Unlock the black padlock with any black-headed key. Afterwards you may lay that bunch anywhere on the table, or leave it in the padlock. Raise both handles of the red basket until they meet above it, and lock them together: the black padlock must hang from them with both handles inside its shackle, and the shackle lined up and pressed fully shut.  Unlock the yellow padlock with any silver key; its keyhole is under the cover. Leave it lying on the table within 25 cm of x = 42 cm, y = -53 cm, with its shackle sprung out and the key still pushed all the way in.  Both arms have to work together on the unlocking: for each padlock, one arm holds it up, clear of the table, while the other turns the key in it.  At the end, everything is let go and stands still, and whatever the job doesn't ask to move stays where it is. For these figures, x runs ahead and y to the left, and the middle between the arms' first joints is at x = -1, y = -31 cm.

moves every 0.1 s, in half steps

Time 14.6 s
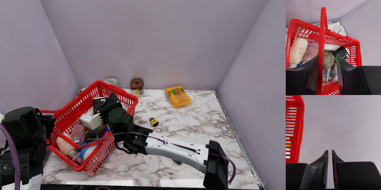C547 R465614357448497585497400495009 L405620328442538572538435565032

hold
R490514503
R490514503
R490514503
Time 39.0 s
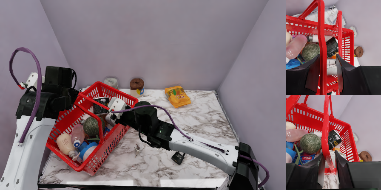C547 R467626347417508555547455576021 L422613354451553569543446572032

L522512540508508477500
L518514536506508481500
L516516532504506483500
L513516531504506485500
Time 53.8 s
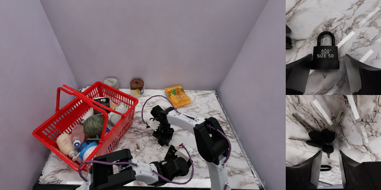C547 R539708349500600501548499588039 L553704325558544568576501435072

R497506492 L488520501
R497506494 L488512501
R498504496 L488510503
L488510501
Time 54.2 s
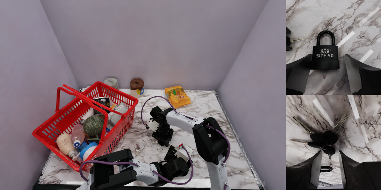C547 R538709349501600500548500588039 L553705325558544568576501435072

L488512501
L488510501
L492506503
L496504502
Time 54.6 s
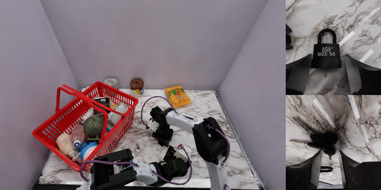C547 R538709349501600500548500588039 L552705325558544569576501435072

L496504500
L496504500
L498504498
L498504498
L498504498
L498504498
L498504498
hold
L498502498
hold
L498504498
L498506498
L498506500
L498506500
L498506500
L498506500
L498506498
L498506498
L498506500
L496506500
L498506500
L498506498
L498504500
L498504500
L498504500
R500498500500498500473 L498504498500500502468
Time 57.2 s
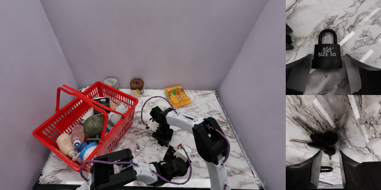C547 R538709349501600500548500588035 L552705325558544569576500435068

R500498500500498500473 L498504498500500502468
R500498500500500500480 L498504500500500502476
R500498502500500500488 L496504500500500502485
R500498502500500500488 L496504500500500502484
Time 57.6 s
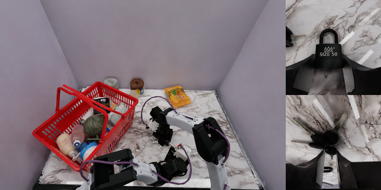C547 R538709349501600500548500588025 L552705326558543569576500435057

R500498502500500500488 L498504500500500502484
L498504500
L498504500
L498504500
L498504500
L498504500
L498504500
L498504500
L498504500
L498504500
L498504498
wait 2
L498504500
R500490498 L498496500
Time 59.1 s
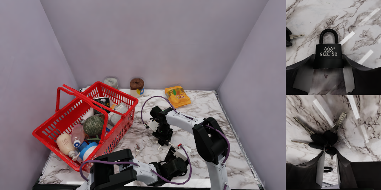C547 R538709349501600500548500588025 L552705326558543569576500435057

R500478498 L498490500
R500450498 L498482500
R502424498 L498474500
R502430498 L498474500
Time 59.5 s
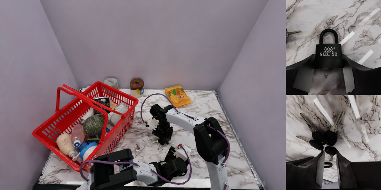C547 R537704350501600499548500588025 L552705326558543569576500435057

R504418496 L498464500
R505406491 L498456500
R505412491 L498456500
R502400504515494504490 L495454513497496494490
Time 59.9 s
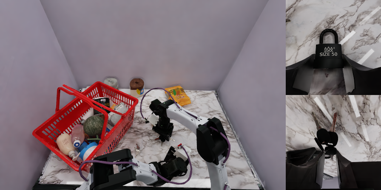C547 R537695350502600499548500588025 L552705325557545569576501435057

R501394510525488505490 L495454527494492487490
R502400514529486505490 L496454533492490483490
R496390519537482506490 L494452539489488477490
R492386519541480506490 L492450541487486473490
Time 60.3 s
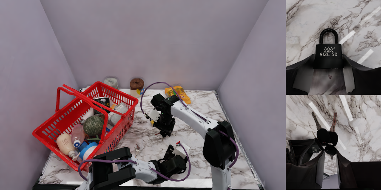C547 R537683352499600509544492589025 L550706328556545569578499437057

R492396515537480504490 L496450535489486471490
R491390511541480504490 L501448524486488467490
R493388509541480504490 L504448518484488464490
R494398505539480504490 L506450515484490464490
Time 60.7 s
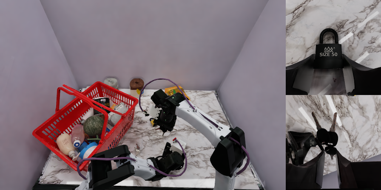C547 R536671353497597523536479591025 L549705331556545570580492441057

R492392499541478504490 L507448511484490462490
R491388495543478503490 L507450507482490460490
R491396495541480504490 L509450505484490462490
R491392489543480505490 L512448499482490460490
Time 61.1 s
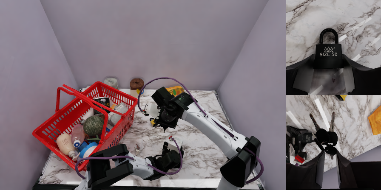C547 R535658350493593537526466590025 L549704331557544570581481445057

R492392485543478505490 L513448493480492460490
R494402487541480504490 L515448488480494460490
R494402479541478504490 L518446478477496458490
R493404475543478503490 L521442470475498456490
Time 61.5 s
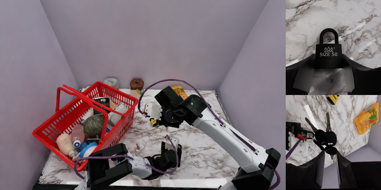C547 R534645346487586549516453587025 L548703332557542570582470451057

R493418477539480504490 L523442467475500458490
R495418468541478504490 L528436461473502455490
R498418464541478504490 L533430452470504451490
R497428470539482504490 L535428452472506451490
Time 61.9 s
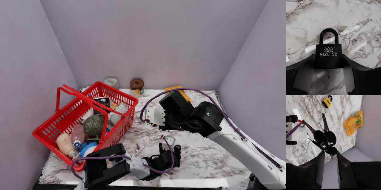C547 R534634339479578559506441580025 L547703330558542569580458458057

R498426464539480504490 L540416445468510447490
R500424460541478506490 L546404439467510441490
R499440470535482504490 L548404440470512445490
R500440464537480504490 L550390440469512439490
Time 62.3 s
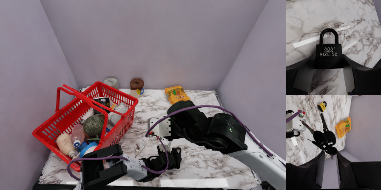C547 R534626331471570566496430572025 L547702325562543565575445465057

R502440462539480506490 L552372442469512433490
R499448456541476504490 L549352448466510425490
R499456470531484507490 L550354458474510432490
R499464494523494508490 L549356470485508439490
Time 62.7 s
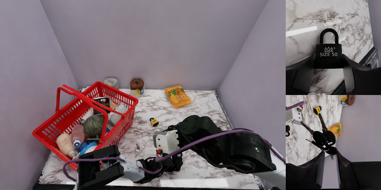C547 R535620322462561569486422561025 L548702320568546557568432474057

R495476513517504508490 L551358484494506446490
R490486515513504507490 L547358489501504450490
R488488515511504507490 L547358491503504451490
R487490513509504507490 L546358493503504451490
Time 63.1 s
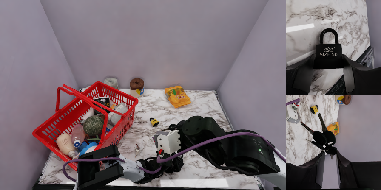C547 R535619323462559572486420558025 L549700318570546555566429476057

R489490511507504507490 L544362495505504453490
R493482489513494507490 L540356496498502446490
R497478468519484504490 L530354501489500441490
R501476452522476502490 L522360502483500437490
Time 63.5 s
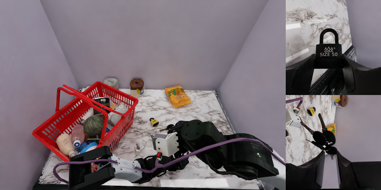C547 R533619321459555573484417553025 L553686316577534553551417479057

R508472449524476501490 L509366509479500438490
R513472456526478501490 L498372514477500440490
R508482463524480497490 L487376526478500442490
R502490468521482494490 L479376532480500444490
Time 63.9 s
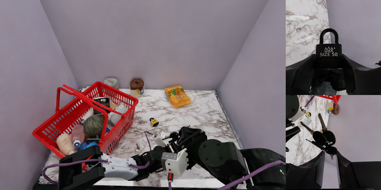C547 R534616313449546572477411540025 L553671317584522550530405491057

R502492478517488494490 L483390526485502451490
R500494480516488496490 L479392524489502453490
R502496482516490496490 L475392525491504455490
R502498480514488496490 L471392525493504454490
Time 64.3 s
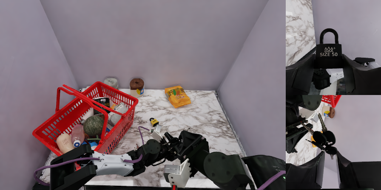C547 R534616309444542572472409531025 L551659321586511549513401500057

R500496478514488496490 L463386532497502454490
R500498480514488496490 L457382533499502454490
R498500480513490494490 L455382531501504456490
R501500488510492497490 L464406522502504464490
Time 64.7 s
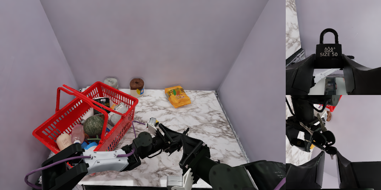C547 R533616306440539570467408523025 L546647326587499550496400504057

R499500488510494497490 L460408520504504465490
R499502488510494497490 L458410519506504465490
R496504482511492495490 L448400524508504463490
R498502486510494497490 L456412519508502467490
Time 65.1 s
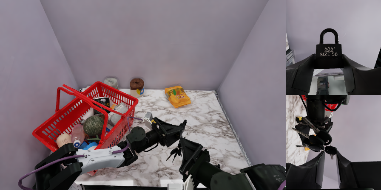C547 R532617303438537569465408517025 L541637330586489549484401506057

R499500488510494497490 L450410518511502469490
R499500490510494497490 L445410514513504468490
R498502486511492495490 L437404517512504466490
R499502490508494497490 L447418514513502472490
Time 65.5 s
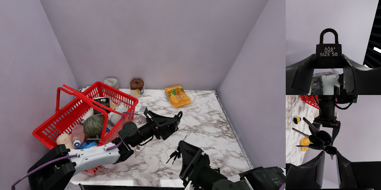C547 R531618301436535568462408512025 L534627334585479549473404505057

R479508512506498497490 L462438506512500479490
R462514536 L481462496510502485490
R447520548 L491476493509502489490
R444516536 L493480495509500491490
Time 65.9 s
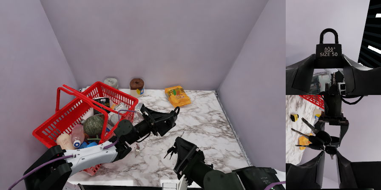C547 R529620307440534572462408511025 L531623335584474548469405504057

R438510523498488502490 L492482499509500493490
R441508515496486504490 L494486499507500493490
R449510516496488502490 L494492501506498495490
R465504512496490504490
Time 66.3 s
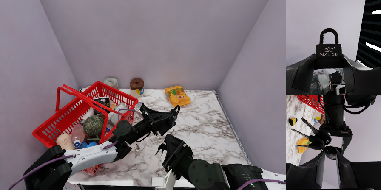C547 R522622310438535571460409510025 L531620334583469546465406501057

R469504509496490504490 L500504504
R473506507496492502490 L501508506
R473508509498492502490 L503508506
R473508509498494500490 L503510506
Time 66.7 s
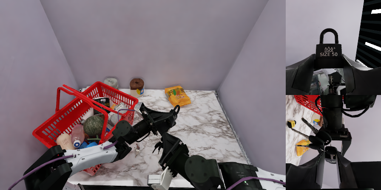C547 R519623312437534570461408510025 L531620333583469546464407501057

R475508509498494502490 L502508504
R477508509496494502490 L503508506
R481506506496494502490 L502508504
R486504504496494502490 L503508506
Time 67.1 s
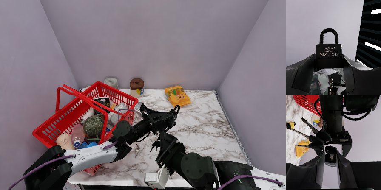C547 R517624314437534570461408510025 L531620333583469546464407501057

R488502499496494502490 L502508504
R490502499 L502508504
R492504499 L502508504
R492504499 L502508504
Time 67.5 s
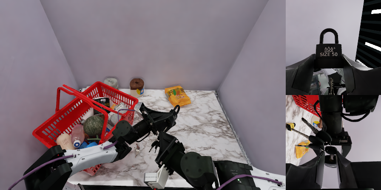C547 R516624314436534569461408510025 L531620333583469546464407501057

R494502499 L502508504
R494502499 L502506504
R496502500 L500506502
L500504502
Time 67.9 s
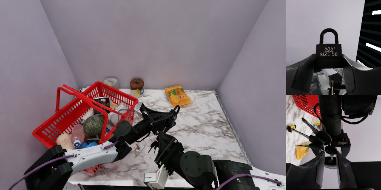C547 R515624313435535567461408510025 L531621334583470547465406501057

hold
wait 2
R507500507500500502490
R509500513500498504490
R512502517499496506490
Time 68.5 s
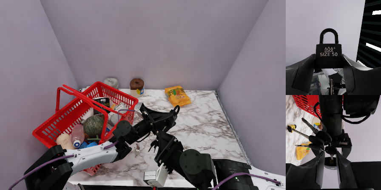C547 R516625315435535568461408511025 L531621334583470547465406501057

R514498515499494506490
R511492511499492508490
R507490505501492508490
R504492504501494506490
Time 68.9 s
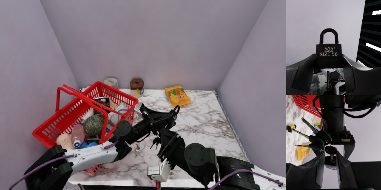C547 R518626318434534567464408511025 L531621334583470547465406501057

R504494504500494504490
R504492504
R504492502
R504492498
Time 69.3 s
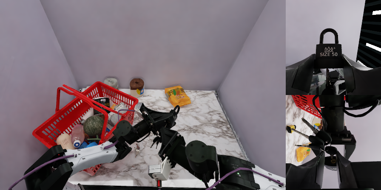C547 R518626319433534566464408512025 L531621334583470547465406501057

R502492496
R504492496
R504492496
R504492498
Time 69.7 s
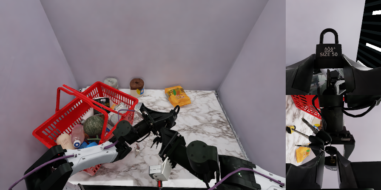C547 R518625318432534565464407511025 L531621334583470547465406501057

R502494498
hold
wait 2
R500502500502500498490
R500504502
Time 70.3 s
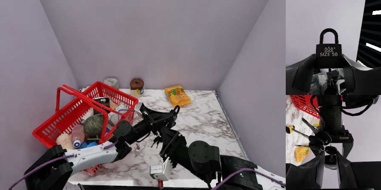C547 R518624318432533565465407510025 L531621334583470547465406501057

R502504504504500498490
R503504506
R503500506
R504496504
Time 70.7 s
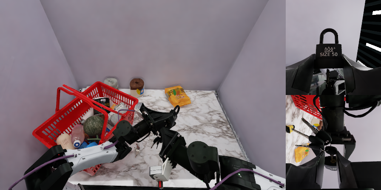C547 R518626319432533565463407509025 L531621334583470547465406501057

R507494507
R509494509
R509494511
R509494511
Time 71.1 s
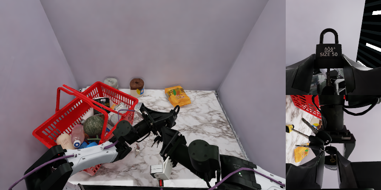C547 R519625319432533565464407509025 L531621334583470547465406501057

R509494511
R512492515
R513492513
R513492511
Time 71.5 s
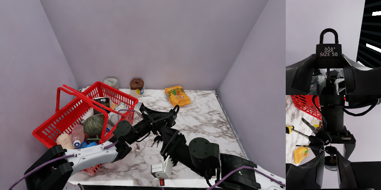C547 R518626320430534563463407509025 L531621335582470548465406501057

R513492511
R513492509502506502490
R513492509502506502490
R513492509502506502490
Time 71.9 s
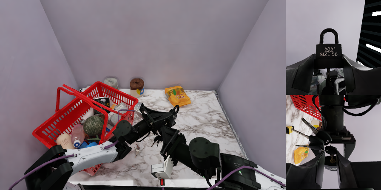C547 R518625320430534563463407509025 L531621335582470548465406501057

R513492509502506502490
R513492509502506500490
R513494509502506500490
R513494509504506500490
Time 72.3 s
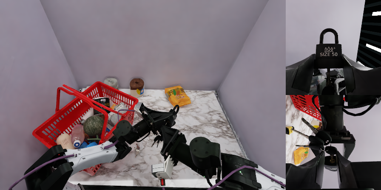C547 R519625320429533562464407509025 L531621335582470548465406501057

R511494509502506500490
R511494509502506500490
R511494509502506500490 L502498496
R511494507502506500490 L502498496
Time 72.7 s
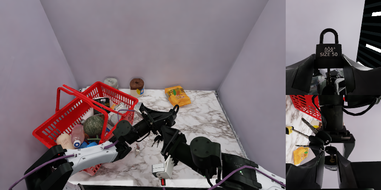C547 R519625320429533562464407508025 L531621335582470549465406501057

R511494507502506500490 L502498496
R509494507502506500490 L502498496
R509494507502506500490 L502498496
R509494507502506500490 L502498496
R509494507502506502490 L502498496
R509494507502506502490 L502498496
R509494507502506502490 L502498496
R509494507502506502490 L502498496
R509494505502506502490 L500498496
R509494507502506502490 L502498496
R506494503502508502490 L502498496
R504494500500510502490 L502498496
R504494500500510502490 L502498496
R504494498500510502490 L502498496
R502494498500508502490 L502498496
